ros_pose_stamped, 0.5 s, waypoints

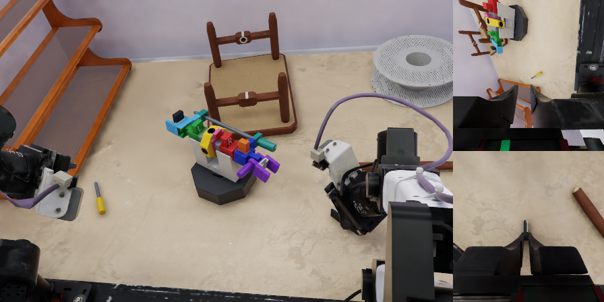R 193 -251 18, 42 48 -77, 75 -66 0, 9. L 124 193 227, 47 -43 -77, -77 23 -60, 29. Camera -250 -196 701, 65 21 -73, 14 -98 -16
right_pose: {position: {x: 0.1933, y: -0.2508, z: 0.0181}, orientation: {x: -0.856, y: -0.391, z: -0.309, w: 0.140}}
right_gripper: {position: 0.0092}
left_pose: {position: {x: 0.1239, y: 0.1935, z: 0.2269}, orientation: {x: -0.525, y: 0.780, z: -0.331, w: 0.082}}
left_gripper: {position: 0.0289}

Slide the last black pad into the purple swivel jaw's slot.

right_pose: {position: {x: 0.1900, y: -0.2494, z: 0.0484}, orientation: {x: -0.857, y: -0.389, z: -0.307, w: 0.145}}
right_gripper: {position: 0.0000}
left_gripper: {position: 0.0295}
